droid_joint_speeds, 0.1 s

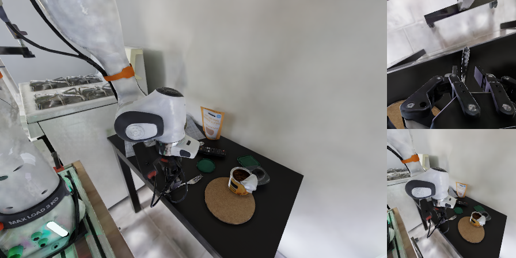R joints 0 4 -21 -164 5 166 -10, 312 -133 50, -4 1 -100, 29 96 0, 33. Camera 107 -432 510, 62 58 -53, 70 -71 3

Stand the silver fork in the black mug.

[0.02, 0.01, 0.00, 0.00, -0.01, 0.00, 0.02, 0.61]
